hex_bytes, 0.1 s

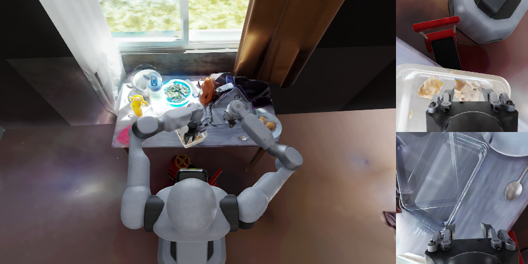R 218 1175 712, 1 96 28, 58 23 -79, 50. L -26 1276 622, -14 98 -17, -78 -21 -59, 55. Camera 1317, 2 88 48, 100 -2 0

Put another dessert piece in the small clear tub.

8008008008008008006E17FD803820800800800605
